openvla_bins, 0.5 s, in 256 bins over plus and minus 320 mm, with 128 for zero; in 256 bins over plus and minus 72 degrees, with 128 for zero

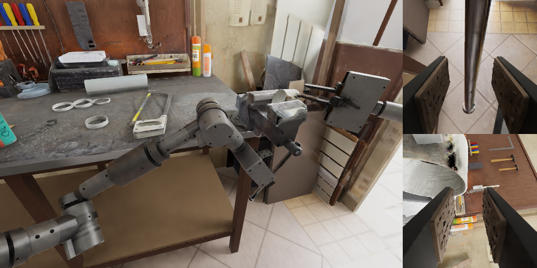R 317 -128 573, -86 -34 37, 13 -86 -49, 23. L 187 128 561, 58 60 55, 27 50 -82, 35. Base. Head 0 31. Camera 342, 0 -85 -53

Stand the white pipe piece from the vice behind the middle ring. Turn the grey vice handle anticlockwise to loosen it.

125 127 129 128 128 128 53 131 131 130 128 128 128 83 128 128 128 128 128
